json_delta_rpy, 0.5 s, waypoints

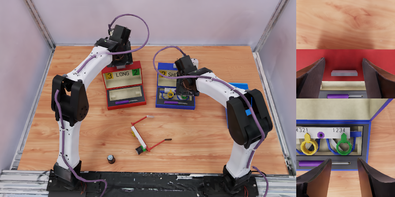R 387 -150 78, 52 -4 -85, -5 -100 1, 44. L 507 153 139, 62 11 -78, 18 -98 1, 61. Camera -184 -10 942, 53 3 -85, 3 -100 -2

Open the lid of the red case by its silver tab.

{"right": {"position": {"x": -0.1, "y": 0.0, "z": 0.0}, "grip": 0.50}, "left": {"position": {"x": -22.8, "y": -2.4, "z": 34.9}, "rotation": {"roll": 0.5, "pitch": 0.6, "yaw": 0.5}, "grip": 0.68}}
